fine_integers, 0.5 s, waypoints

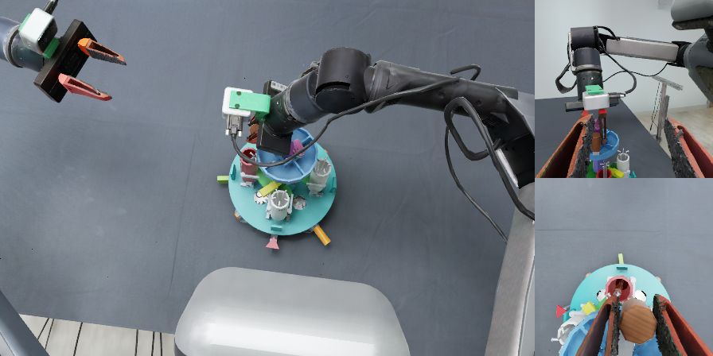R 436 71 284, -1 51 -86, 100 -1 -1, 21. L 441 266 423, -31 -94 13, -95 31 1, 46. Camera 159 23 1027, 26 3 -96, 10 -99 0
43633,7060,28431,-19289,-19098,-5122,2075,44079,26580,42272,8970,-12266,10117,4555

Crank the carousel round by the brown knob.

46267,5168,28343,-19464,-19152,-5238,1049,44079,26562,42267,8965,-12272,10117,4652
